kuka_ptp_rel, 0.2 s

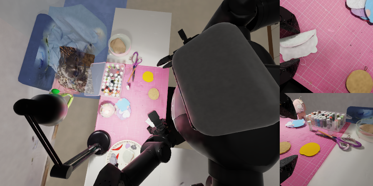R joints 87 -22 -20 -134 -103 14 13, 128 -264 111, 75 33 -58, -53 -23 -82, 85. L joints -88 20 -159 -135 103 -10 55, 128 88 7, 15 -21 -97, -81 -59 0, 63. Camera 225 61 882, 2 -19 -98, -100 -8 0

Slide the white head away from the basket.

R: GRIP(84.9)
L: PTP_REL {A1 0.37, A2 1.18, A3 1.53, A4 0.14, A5 -2.02, A6 4.99, A7 -0.54}
